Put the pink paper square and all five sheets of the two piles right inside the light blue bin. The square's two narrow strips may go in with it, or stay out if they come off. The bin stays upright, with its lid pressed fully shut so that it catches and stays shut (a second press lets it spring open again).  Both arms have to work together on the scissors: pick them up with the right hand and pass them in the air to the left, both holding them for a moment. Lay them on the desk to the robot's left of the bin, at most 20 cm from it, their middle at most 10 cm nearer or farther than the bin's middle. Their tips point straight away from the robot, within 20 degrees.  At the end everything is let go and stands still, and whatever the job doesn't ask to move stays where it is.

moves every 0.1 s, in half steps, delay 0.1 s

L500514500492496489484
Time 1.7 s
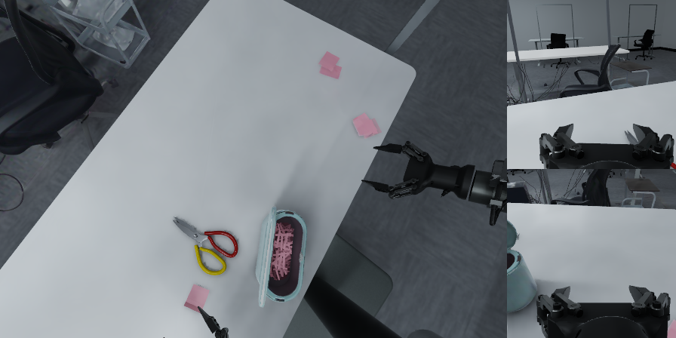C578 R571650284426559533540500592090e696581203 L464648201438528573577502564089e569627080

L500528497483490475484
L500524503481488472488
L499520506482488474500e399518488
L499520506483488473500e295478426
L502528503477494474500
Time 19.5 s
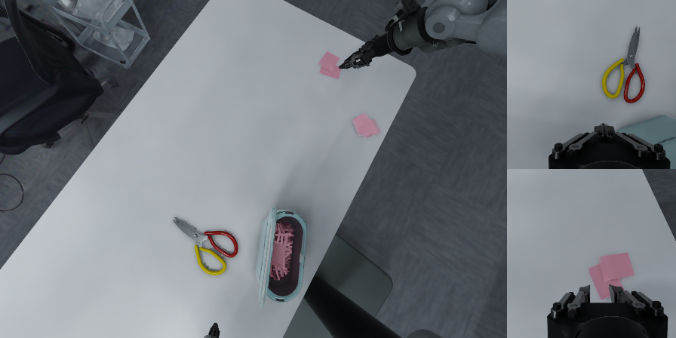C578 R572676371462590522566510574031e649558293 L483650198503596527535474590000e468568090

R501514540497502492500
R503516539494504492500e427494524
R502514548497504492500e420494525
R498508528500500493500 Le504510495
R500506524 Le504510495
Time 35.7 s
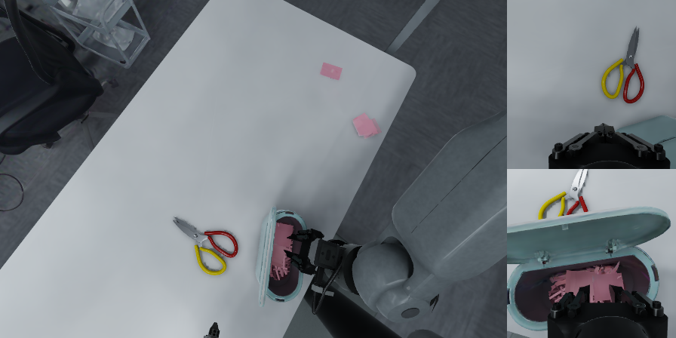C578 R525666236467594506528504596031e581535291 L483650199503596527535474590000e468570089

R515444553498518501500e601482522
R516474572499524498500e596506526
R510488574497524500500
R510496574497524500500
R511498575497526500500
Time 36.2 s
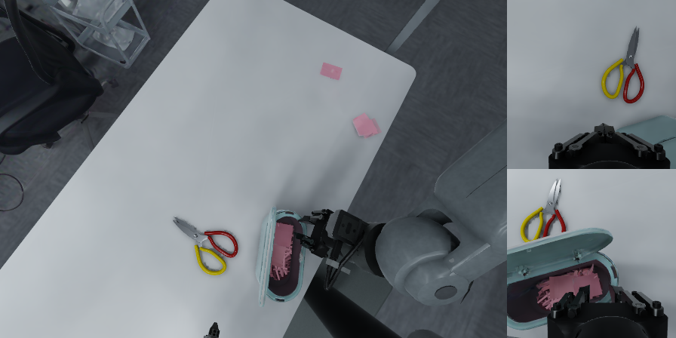C578 R529657248469595509541504591031e602530295 L483650199503596527535474590000e468570089

R514500573497524500500e574522512
R516502575496524498500e573528510
R517506573496524498540
R517510573497526500540
R520514571497524500538
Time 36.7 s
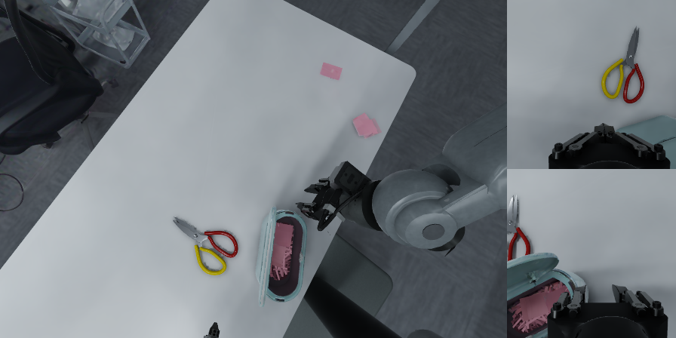C578 R532657266473595513558506581051e617535297 L483650199503596527535474590000e468570089

R522516570496524498519
R522516570496524498508e548532503
R521516568497524500500e546534502
R523520567497524500500
R524520566498524497500
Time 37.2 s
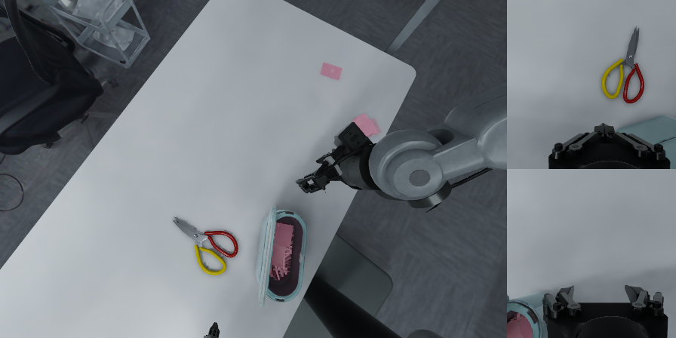C578 R537661283476596515573507568079e628541297 L483650199503596527535474590000e468570089

R527520567496524498500
R525520568496522498500e530528498
R525522568496524498500e526530499
R524520566496524498500
R524520566498522497500
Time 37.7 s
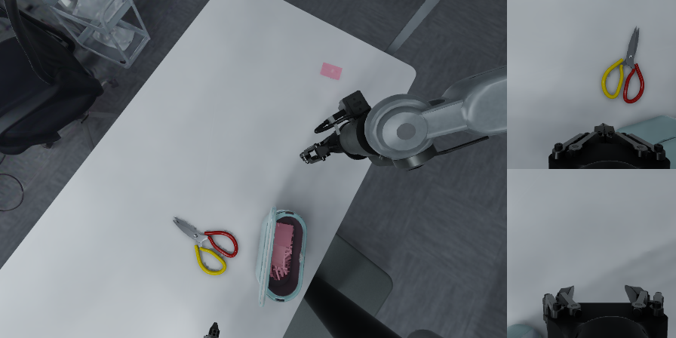C578 R543666299481597517585507553079e634546297 L483650199503596527535474590000e468570089

R523520567498522497500
R524520566496524498500e510522500
R525520568496524498500e513526501
R524522566496524498500
R524522566498522497500
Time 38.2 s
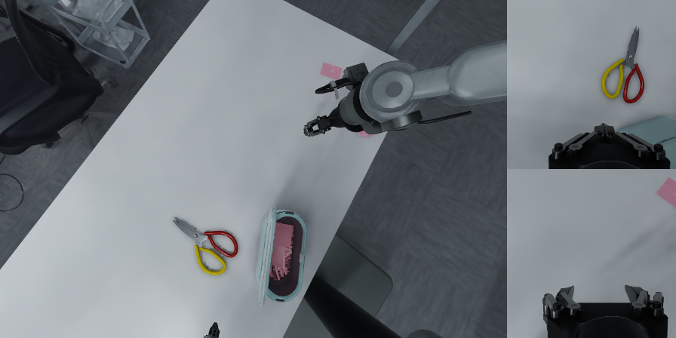C578 R548670316487598517593507535079e636550297 L483650199503596527535474590000e468570089

R524520566499522498500
R521518566499522498500e498522504
R523518564498522497500e495526503
R523522564496522498500
R524522566496524498500
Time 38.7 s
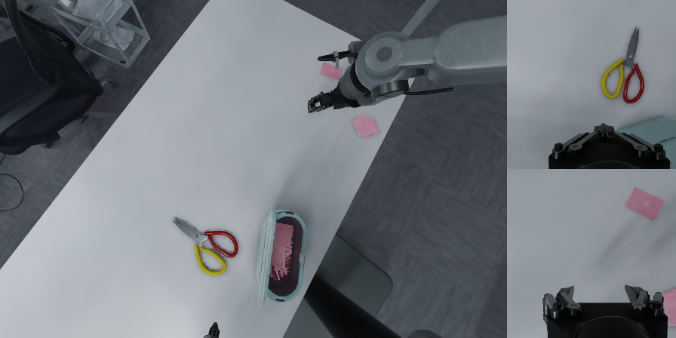C578 R554675332492598517598506517079e634554298 L483650199503596527535474590000e468570089

R523520567498522497500
R520518567498522497500e486534505
R520520564498522497500e495552503
R522524563497522500500
R528526564496522498500
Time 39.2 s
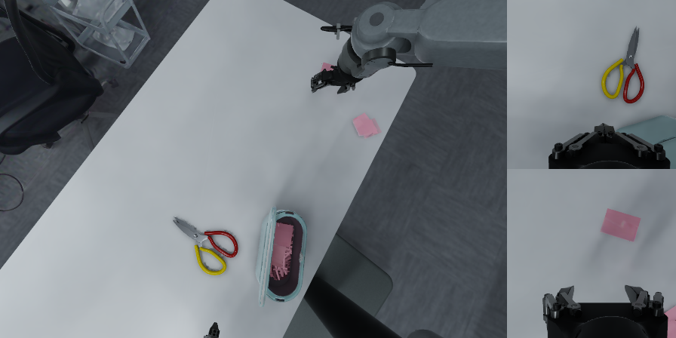C578 R559679349497599516600504497079e631560299 L483650199503596527535474590000e468570089

R525522563496524498500
R518524561496524498500
R511518534497514500500
R508516529497512500500
R510514535499512498500
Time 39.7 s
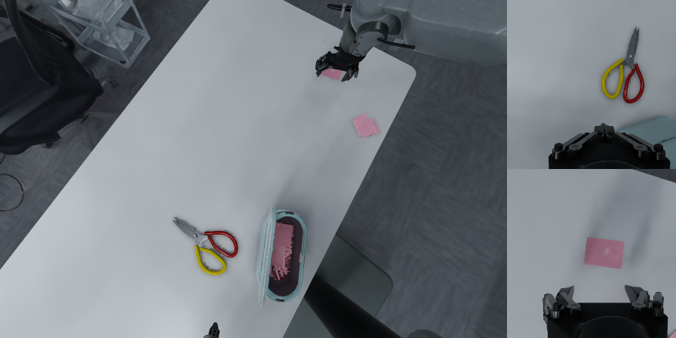C578 R564683362501599514598502481079e627570299 L483650199503596527535474590000e468570089

R510514539499514498500
R504510519497508500500e486530498
R500508514498506501500e488530496
R501510516498506501500
R506508515499506498500
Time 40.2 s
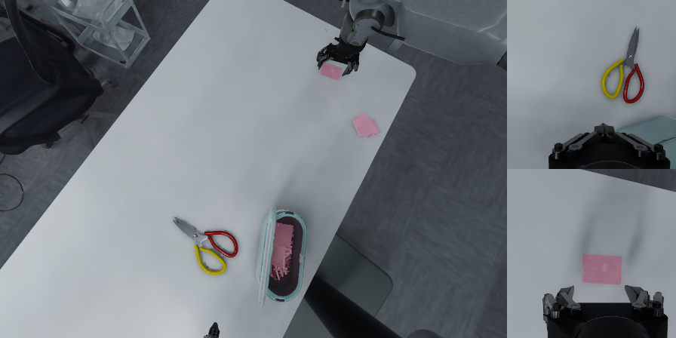C578 R566686370502599513596501473079e622576299 L483650199503596527535474590000e468570089

R503506515499506498500
R498504511e489528495
R500504510500504500500e491534494
R496508505498506501500
R500508507498506501500
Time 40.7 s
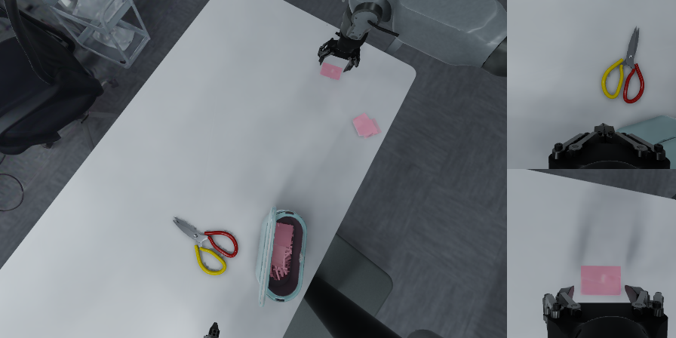C578 R568686374504599513595500469079e619581298 L483650199503596527535474590000e468570089

R500504507
Re495518496
R496502498e497516495
R492504496
R495502496
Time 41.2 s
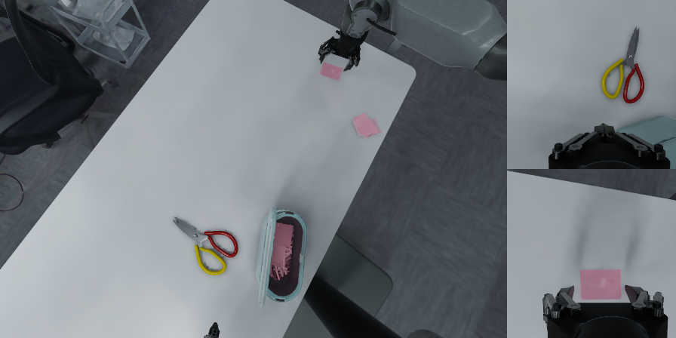C578 R568687375504599513594501467079e618584298 L483650199503596527535474590000e468570089

R496500498
hold
hold
hold
hold
